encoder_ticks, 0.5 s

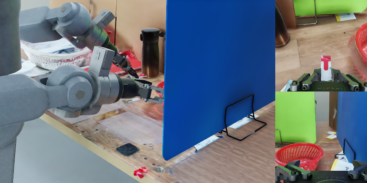R joints -98 80 34 127 9 -13 -5, 417 -215 136, 95 14 -27, 14 -99 -1, 103. L joints 35 -61 26 -114 -82 33 -77, 497 65 77, 69 -2 -73, -7 -100 -4, 21. Camera -112 -908 483, 50 78 -38, 84 -54 -1
930,2961,2434,3490,2154,1906,1992,103,2442,1353,2341,747,1110,2420,1170,21

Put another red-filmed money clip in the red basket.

930,2961,2434,3490,2154,1906,1992,103,2419,1361,2357,742,1100,2414,1164,16
